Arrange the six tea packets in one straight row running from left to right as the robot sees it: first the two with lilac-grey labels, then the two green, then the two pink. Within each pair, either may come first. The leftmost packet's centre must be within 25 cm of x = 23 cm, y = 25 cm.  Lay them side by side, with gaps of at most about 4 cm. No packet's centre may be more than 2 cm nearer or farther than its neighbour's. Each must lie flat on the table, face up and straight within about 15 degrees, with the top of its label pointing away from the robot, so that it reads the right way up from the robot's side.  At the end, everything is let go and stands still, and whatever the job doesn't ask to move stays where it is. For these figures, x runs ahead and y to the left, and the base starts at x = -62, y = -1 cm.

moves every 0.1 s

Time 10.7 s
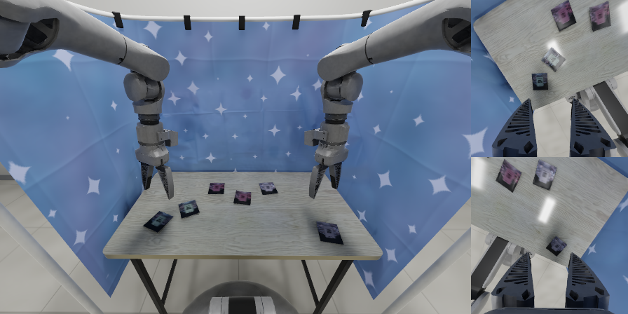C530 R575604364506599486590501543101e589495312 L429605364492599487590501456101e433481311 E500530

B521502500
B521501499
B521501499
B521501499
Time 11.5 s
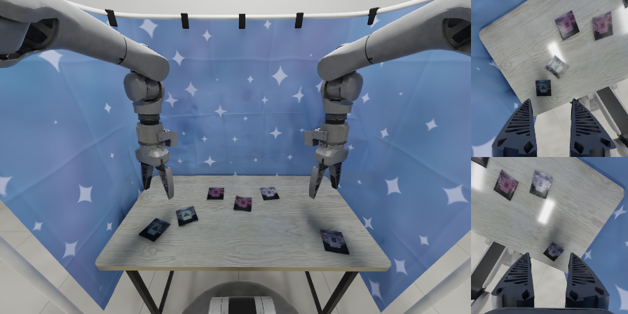C530 R578602366506599486590501544101e593493314 L433603366492599487590501457101e437479313 E500530

B522502500
B522502499
B522502499
B521501499
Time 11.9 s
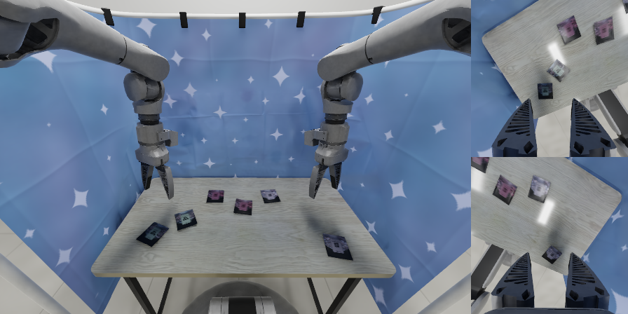C531 R576609365506599486590501543101e590500313 L430609366492599487590501456101e434486313 E500530

B521501499
B521501499
B521501500
B521501500
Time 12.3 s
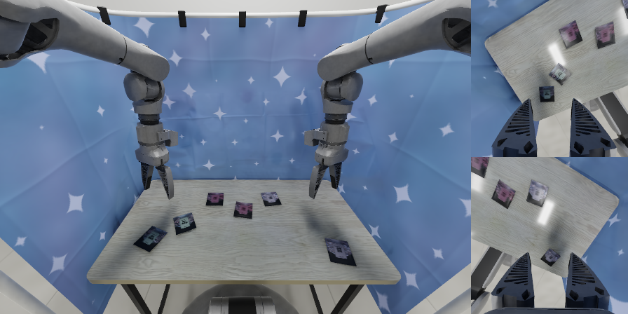C531 R577608361506599486590501544101e592499309 L431608361492599487590501457101e435485308 E500530

B522501499
B522502499
B522502499
B522502499
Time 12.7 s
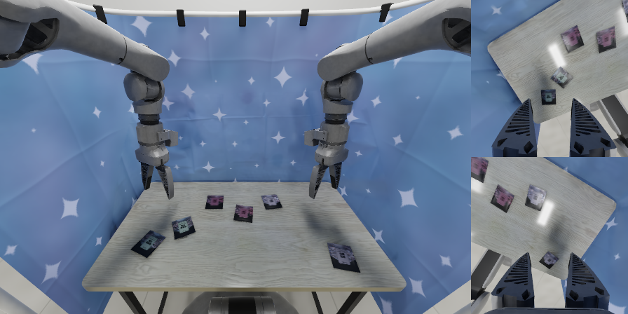C530 R578603366506599486590501544101e593494314 L432604365492599487590501457101e437480312 E500530

B521501499
B521501499
B521501499
B521501499
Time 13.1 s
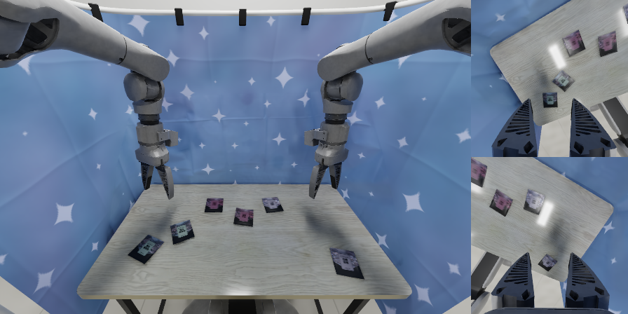C530 R576603365506599486590501544101e591494314 L430603364493599487590501457101e434480311 E500530

B516501500
B511501500
B507501500
hold
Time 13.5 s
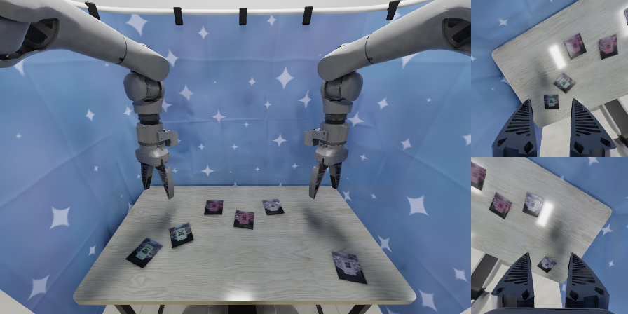C530 R579604367506599486589501545101e595495315 L433605364493599487591501458101e438481311 E500530

hold
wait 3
R491504501501496500500
R482507502501493500500
R461514504502485501500
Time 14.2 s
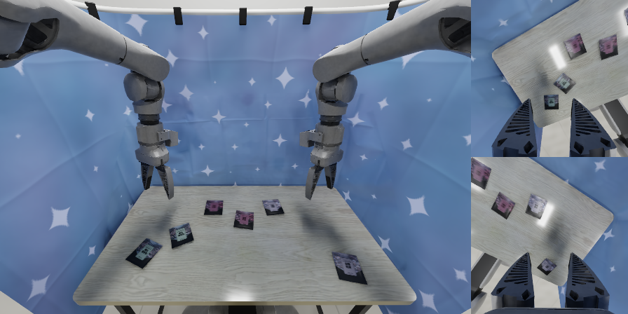C530 R576605367507599487587500550101e594495316 L433605364493599487591501458101e438481311 E500530

R447522506502478502500e475495508
R440527505502475502500e470497510
R437526506503474502500
R436528504502474503500
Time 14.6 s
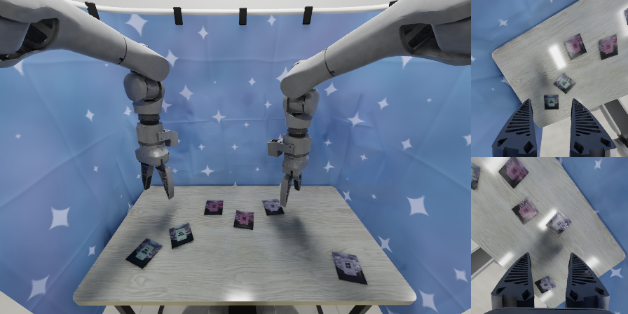C530 R550615371507600495562500578101e581495320 L433605364493599487591501458101e438481311 E500530

R436530503501474503500
R436532502500474503500
R436533502500475503500
R441533501500477503500
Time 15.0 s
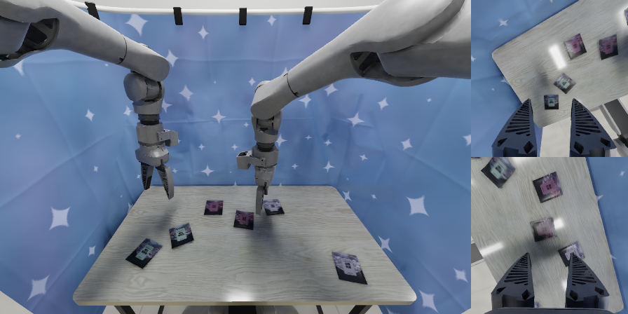C530 R528625373504600499534500594101e570502324 L433605364493599487591501458101e438481311 E500530

R445533501500478504500e475534509
R461527499499485503500e484530506
R479523495498493501500
R490513497499497500500
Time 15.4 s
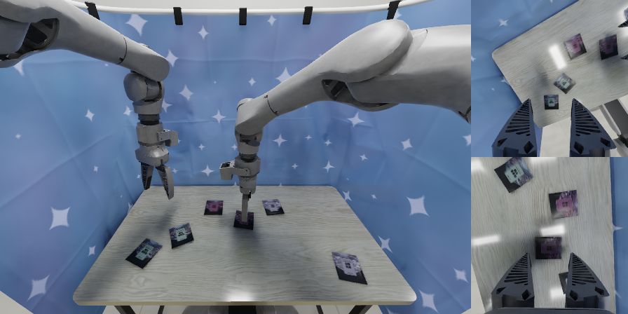C530 R512636374501600500512500599101e562512326 L433605364493599487591501458101e438481311 E500530

R496506497
R500502498
R500502498
R500502498
hold
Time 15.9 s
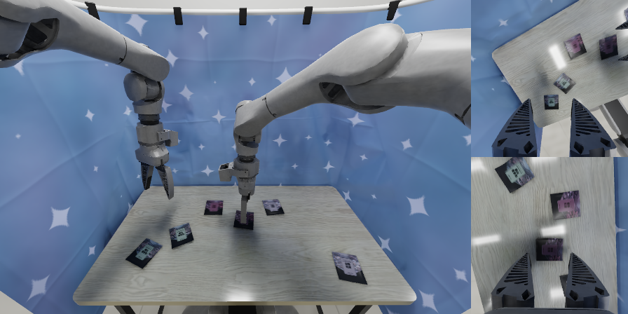C530 R511637374501600499512501599101e561513326 L433605364493599487591501458101e438481311 E500530

hold
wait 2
R500508500
R500516500
R501523500
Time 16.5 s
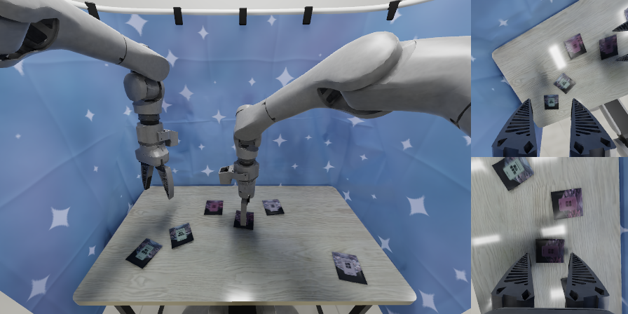C530 R511641373501600499512501599101e561516326 L433605364493599487591501458101e438481311 E500530

R500525500
R500520500
R500515500
R500509501
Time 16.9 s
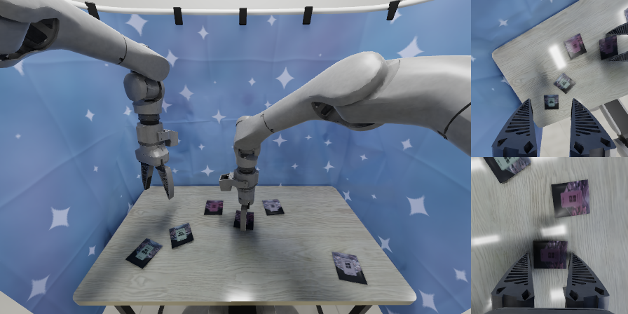C530 R511648373501600499512501599101e560521327 L433605364493599487591501458101e438481311 E500530

R500506501e504507500
R501503501501500500495e504504500
R502502500500500501495
R501500500500500501495
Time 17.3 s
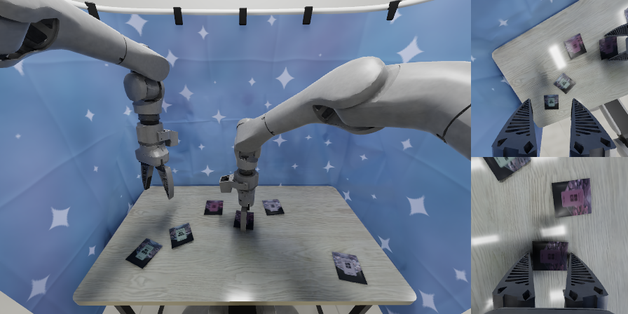C530 R511649373500600499511501599096e561523327 L433605364493599487591501458101e438481311 E500530

R501499500500500500495
R501500500500501499495
R501500500500501499495
R500500499500500500495
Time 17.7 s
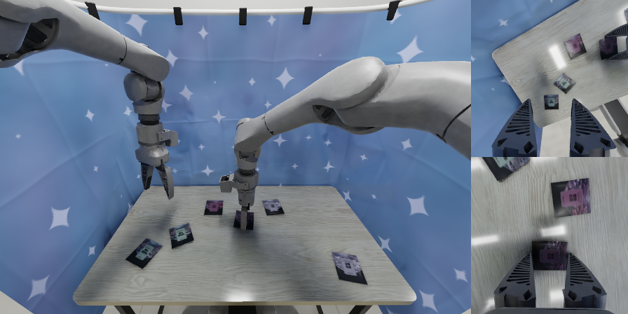C530 R511649373501600499511501599089e561523327 L433605364493599487591501458101e438481311 E500530

R500500499500500500495
R500499500500500500495
R500499500500500500495
R500499500500500500495
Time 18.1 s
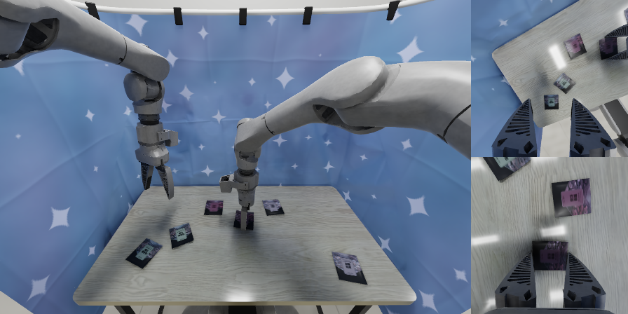C530 R511649373501600499511501599086e561523327 L433605364493599487591501458101e438481311 E500530

R500499500500500500508
hold
R504490501
R508480502
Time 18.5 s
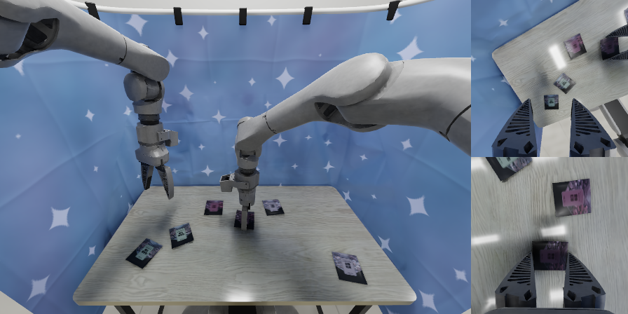C530 R512647373501600499511501599085e563520327 L433605364493599487591501458101e438481311 E500530

R531475508500499500500
R552474511501498500500
R564479515501497500500
R567484515501497501500e552489489
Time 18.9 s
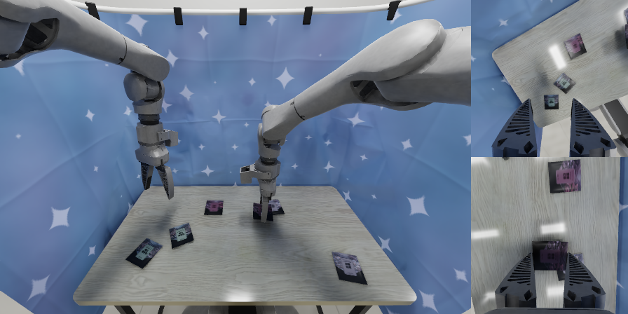C530 R534639377502600499506501600085e577511325 L433605364493599487591501458101e438481311 E500530

R568491515501497501500e552498487
R568498512500498501500
R567504512500497501500
R565508513500497501500
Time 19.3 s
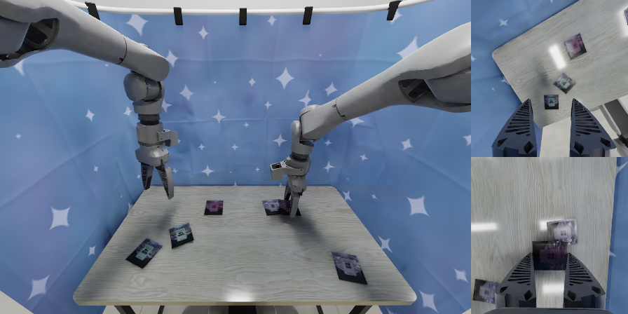C530 R562640383502600499501501600085e595512320 L433605364493599487591501458101e438481311 E500530

R550513511
R535518506500499501500e518521493
R519518501e511520497
R508518498
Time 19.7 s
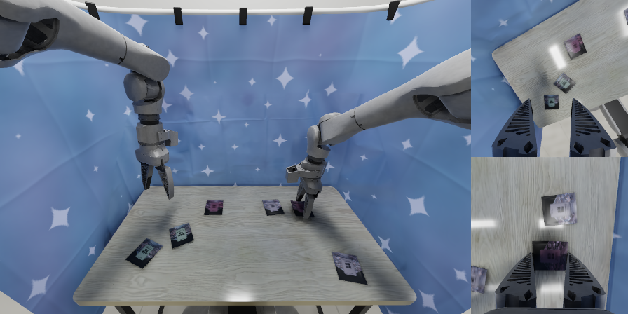C530 R575646385501600499499501600085e601518318 L433605364493599487591501458101e438481311 E500530

R501513500
R500509501
R499504502
R499502502
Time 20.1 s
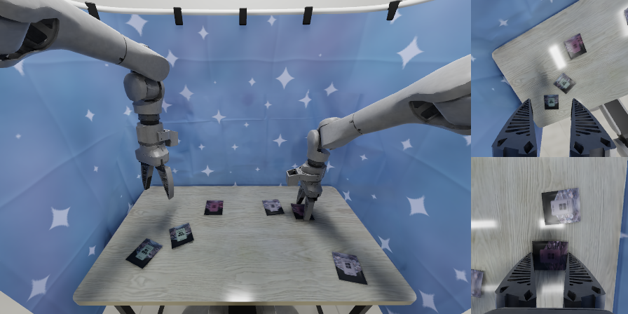C530 R575649385501600499500501600085e601520318 L433605364493599487591501458101e438481311 E500530

R499500503
R499500503
R499500502
hold
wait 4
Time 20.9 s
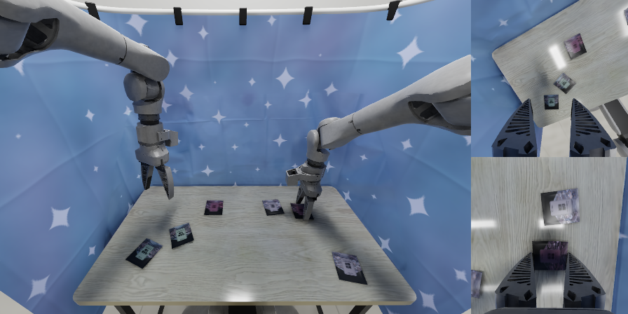C530 R575649386501600499499501600085e601520318 L433605364493599487591501458101e438481311 E500530

R500500500500500500514
R500500500500500500513
R500496500500500500507 L509502503502503499500
R500493500 L518504505503505498500e515491497
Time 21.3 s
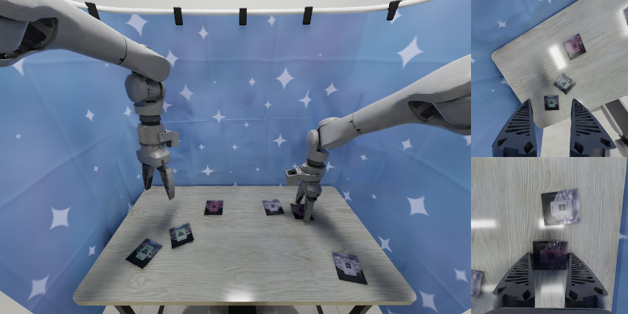C530 R575648385501600499499501600097e601520318 L434606364492599488590502457101e438481310 E500530

R502484500500501500500 L539508510505510496500e522489496
R505478499500503499500 L555509517508516496500
R514472495500510497500 L562512516508517495500
R520470491499516496500 L563514514507517495500
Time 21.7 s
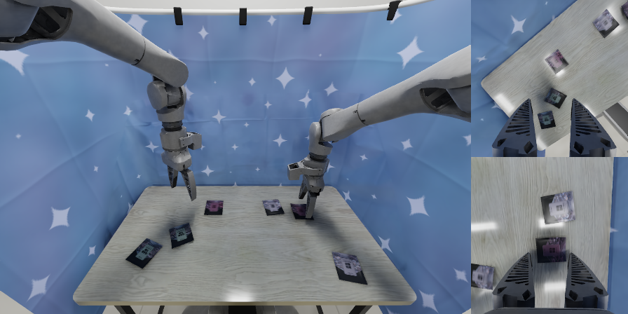C530 R577640384503600499508501600097e602514317 L456610371498600499579501439101e446478310 E500530

R524472490499519495500 L565516513506518494500
R526476489499521495500 L563518513506518494500
R527480489499521495500 L562519513506517493500
R526482489499521494500 L563519513505517493500
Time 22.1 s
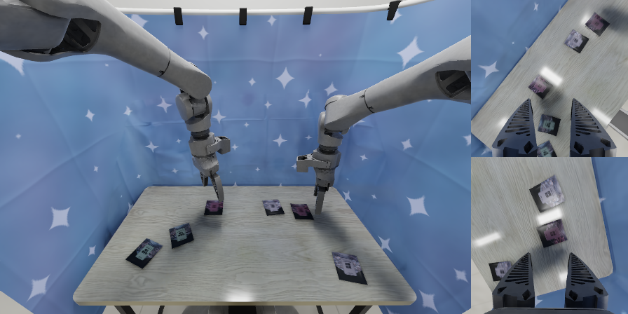C530 R587631379509599495536501593097e603509315 L482617378508599508562501422101e451481312 E500530

R525484489498521495500e501502499 L563519512504518493500e509522513
R525484490498521495500e501505501 L564519514505518492500e509526514
R528490485496521495500 L561523511503516491500
R524491485496521496500 L563522512503517492500
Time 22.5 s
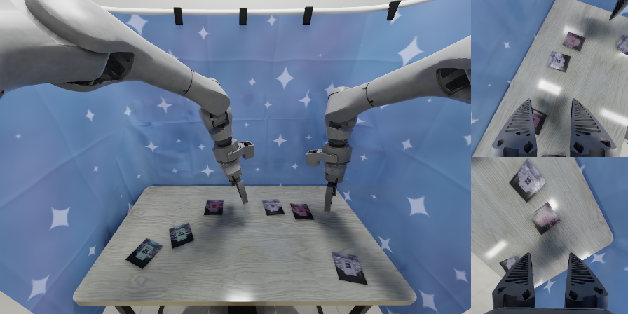C530 R596626376514599490558500581097e603510316 L504623384520597511543501410101e455489317 E500530

R521493486496520497500 L565521512503517492500
R519494487496518497500 L566522511502517491500e526541511
R516497489497515498500 L560522510501515492500e526546509
R513499490497512498500 L553526507500513493500
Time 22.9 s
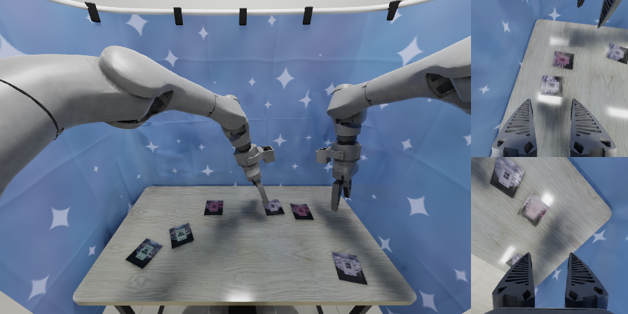C530 R604623372515597482578500563097e601513317 L532631392535593508519502402101e467506321 E500530

R509502491497508499500 L539522503500509495500
R505504493498505500500 L526517500500506497500
R503503495499503500500e497496501 L511510500500503499500
R501501496e497494501 L504505499
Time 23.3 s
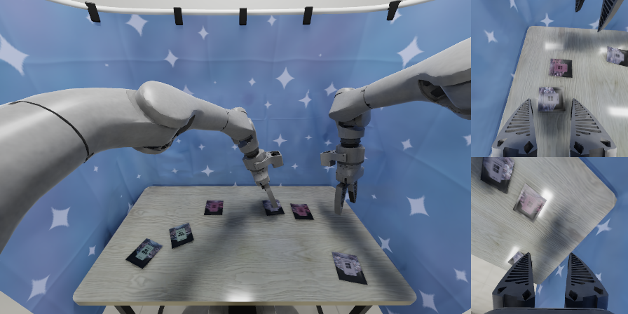C530 R606625369514597478582501558097e600514318 L541636393539592506512501401101e475516321 E500530

R499496504
R500498501
R500498500
hold
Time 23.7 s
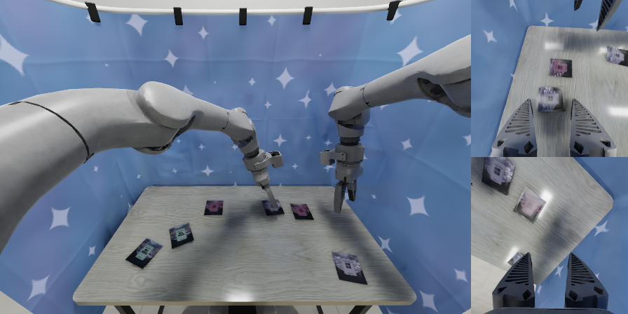C530 R606624370514597479581500558097e599513318 L541636393539592506512501401101e475516321 E500530

hold
hold
hold
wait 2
L503509500
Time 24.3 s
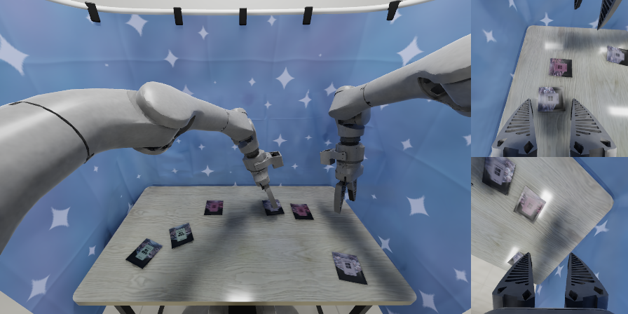C530 R606624370514597479582501558097e599513318 L541637393539592506512501401101e476517320 E500530

L506517501
L508524499
L509526498
L508522497
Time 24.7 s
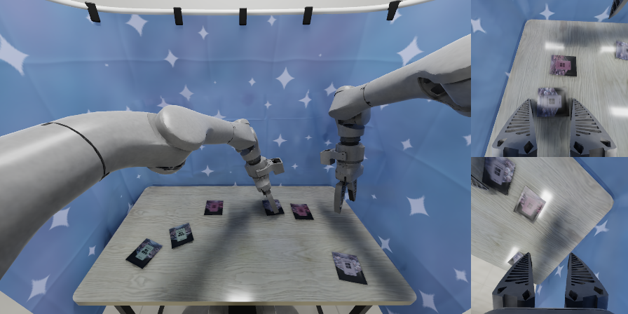C530 R606624370514597479582501558097e599513318 L543645394538592506512501401101e481526319 E500530

L506516497
L504510498e505512497
L503507499
L499506498499498500495
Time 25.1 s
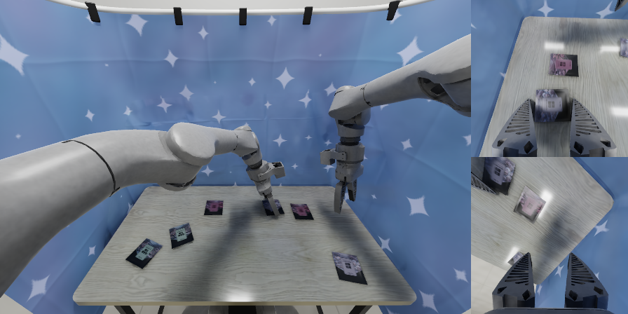C530 R606624370514597479582501558097e599513318 L545649394539592506511502401099e485532317 E500530

L500503498499499500495
L500500499499499499495
L501500500500500500495
L501499500500500500495
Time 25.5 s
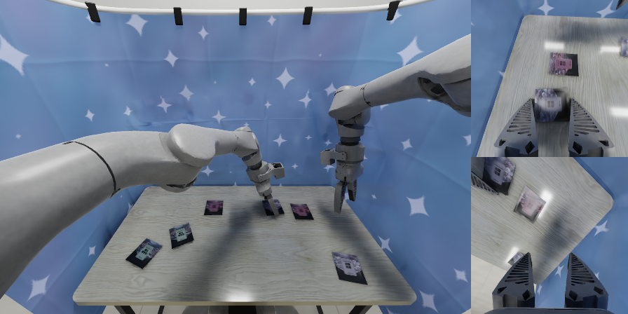C530 R606624370514597479582500558097e599513318 L545649393539592506512501401092e485532317 E500530

L501500500500500500495
L500500500500500500495
L500500500500500500495e497498502
L500500500500500500495
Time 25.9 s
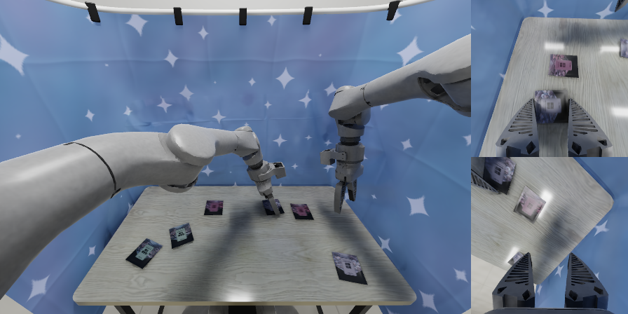C530 R606624370514597479582500558097e599513318 L545649394539592506511502401085e485532317 E500530

L497502499499499500495
L498501499499499500495
L499502498499500500495
L499501498500500500508
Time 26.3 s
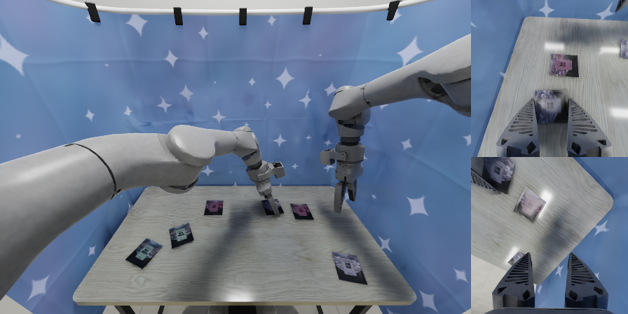C530 R606624370514597479582500558097e599513318 L545649394539592506512501401083e484532317 E500530

hold
Le504501498
Le508504496
hold
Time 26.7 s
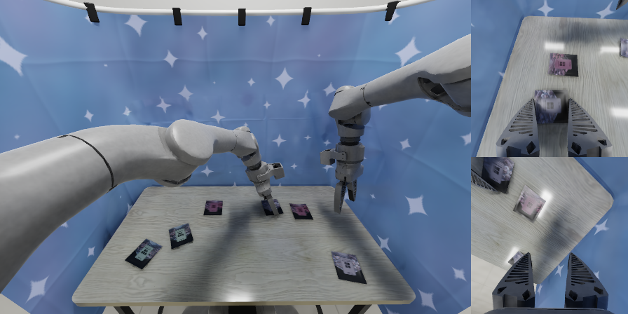C530 R606624370514597479582500558097e599512318 L544649393539592506512501401084e484531317 E500530

hold
hold
hold
hold
L499493500e497493503
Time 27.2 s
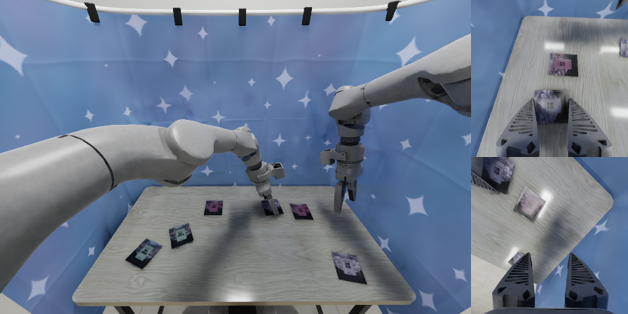C530 R606624370514597479582500558097e599512318 L544649393539592506512501401084e483529318 E500530

L498486500e490484506
L480477501
L458473502500501500500
L441473503
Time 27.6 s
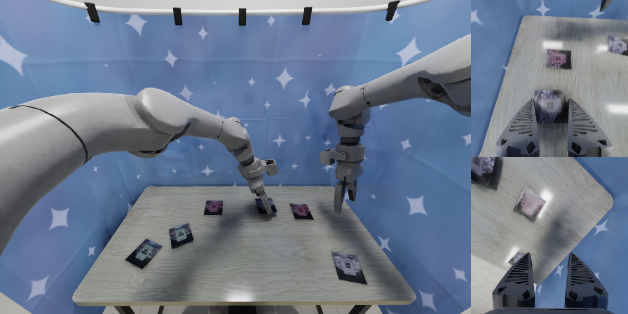C530 R606624370514597479582500558097e599512318 L536644390538592504510500401084e473519322 E500530

L437477504501501499500e431467510
L434482502501502499500e431477505
L429489501
L432491500501501499500
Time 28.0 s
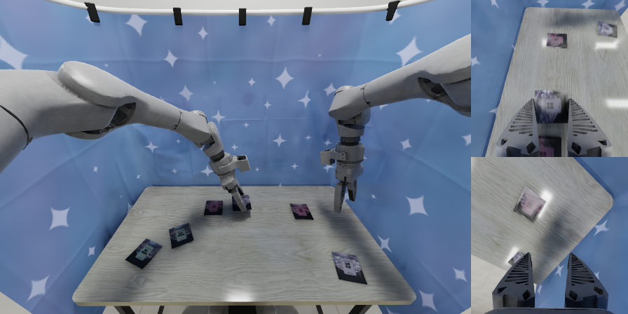C530 R606624370514597479582500558097e599512318 L505639389538592503508500400084e446508323 E500530

L434491501501503499500
L435493501501503499500
L435495501e452501488
L436498500501502499500e453507487
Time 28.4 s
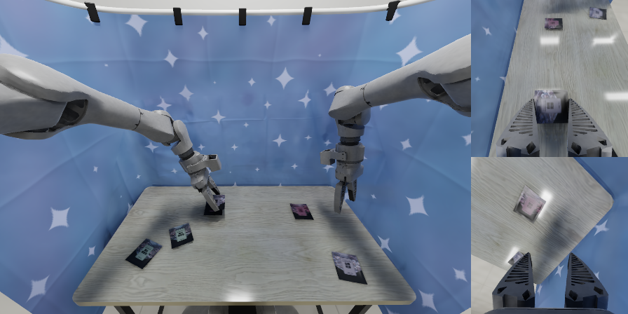C530 R606624370514597479582500558097e599512318 L478637387538592502504501400084e428507319 E500530

L434504497
L435509498501501499500
L436511499501502499500
L452514500
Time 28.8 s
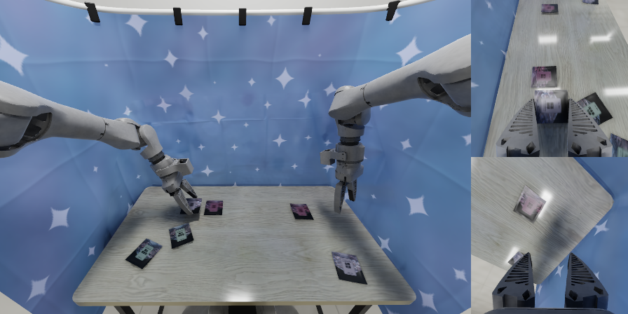C530 R606624370514597479582500558097e599512318 L453641385539592501502501400084e417512315 E500530

L466518500
L482517500
L492515500
L499511500
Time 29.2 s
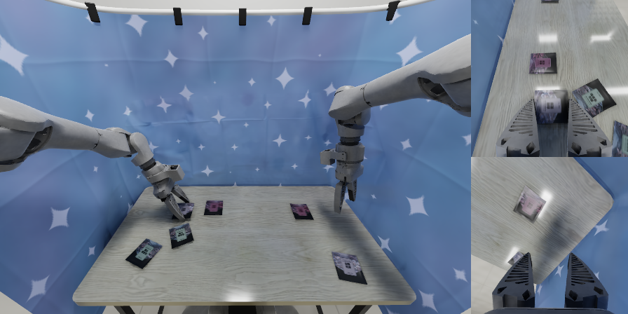C530 R606624370514597479582500558097e599512318 L446648384539592501502500400084e416518315 E500530

L501507502
L501502503
L501500503
L501499503
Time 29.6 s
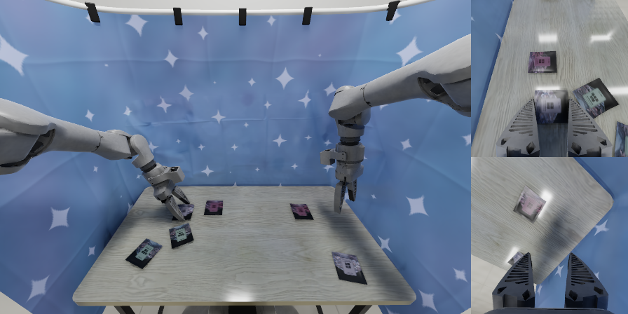C530 R606624370514597479582500558097e599512318 L446649384539592501502500400084e416519315 E500530

L501499503
L501499503
L501499502
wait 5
L500500501500501500514
